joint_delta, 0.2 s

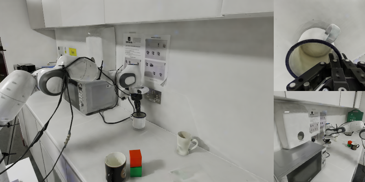R joints 0 41 -3 -69 -3 115 37, 771 -46 80, 9 -8 -99, 61 79 -1, 5. Camera 84 -779 578, 64 70 -31, 74 -67 2

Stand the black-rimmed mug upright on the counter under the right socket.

R499518501504502520505495
